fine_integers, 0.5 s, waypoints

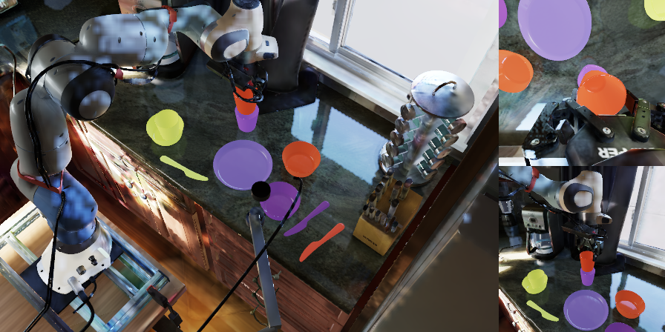R 605 -100 166, -1 0 -100, 0 100 0, 77. Camera -148 -750 1292, 42 35 -84, 65 -76 0
60510,-9957,16618,-73,-31345,-19,7707

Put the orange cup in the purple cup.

61020,-10064,9218,-69,-31402,-25,3741
